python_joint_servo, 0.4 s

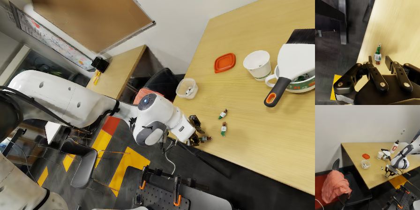R joints -11 29 -6 -145 22 174 47, 398 -155 41, 0 0 -100, 100 6 0, 38. Camera 214 -519 636, 38 71 -59, 25 -69 -67
arm.servo_j([-0.192, 0.505, -0.104, -2.533, 0.378, 3.042, 0.824])
arm.gripper.move(0.038)

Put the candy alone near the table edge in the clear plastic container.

arm.servo_j([-0.231, 0.589, -0.066, -2.492, 0.386, 3.088, 0.811])
